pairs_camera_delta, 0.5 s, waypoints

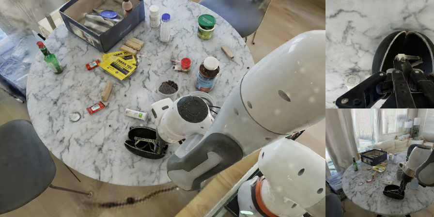R -14 117 808, -23 34 91, -31 86 -40, 10. Camera 844, 0 -45 -89

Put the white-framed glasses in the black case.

position x=-2 y=-5 z=-2 rotation rx=+0.4 ry=-1.3 rz=+0.7 grip=-10
